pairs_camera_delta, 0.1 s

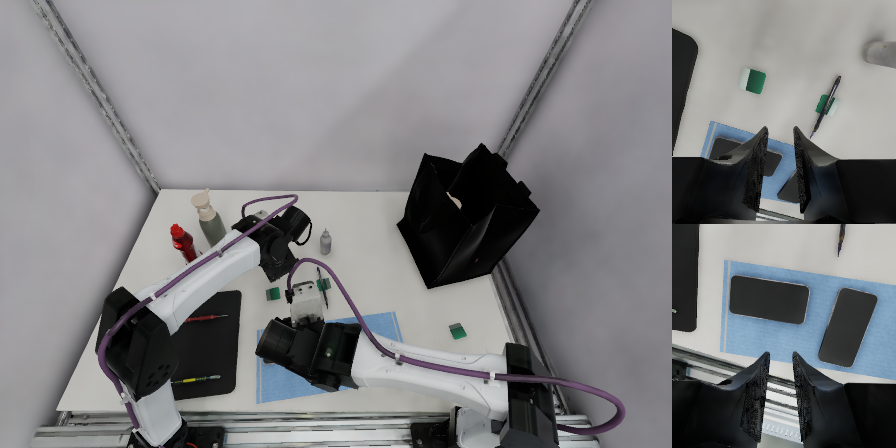R -65 262 672, -24 5 97, 95 -18 24, 24. L -138 120 802, -18 22 96, 83 -49 26, 23. Camera 842, 2 -62 -79

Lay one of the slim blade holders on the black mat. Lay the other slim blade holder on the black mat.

R: position x=+29 y=+0 z=+10 rotation rx=+1.0 ry=+6.4 rz=+2.5 grip=+1 | L: position x=+20 y=-4 z=+21 rotation rx=+2.3 ry=+0.2 rz=+5.2 grip=+1
